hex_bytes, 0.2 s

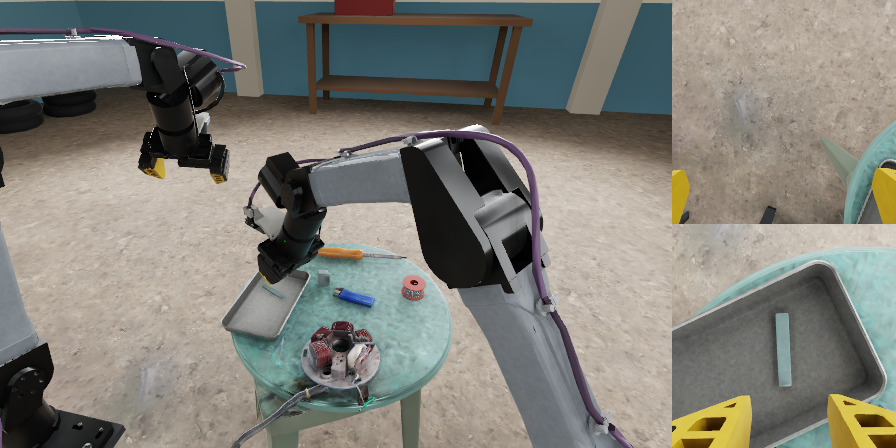R -103 440 538, -33 89 30, 66 -1 76, 35. L -278 294 644, -16 88 44, 99 13 8, 92. Camera 513, 0 53 85, 100 0 0

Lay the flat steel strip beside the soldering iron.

8008008007FD813808A127FA802800800800800000
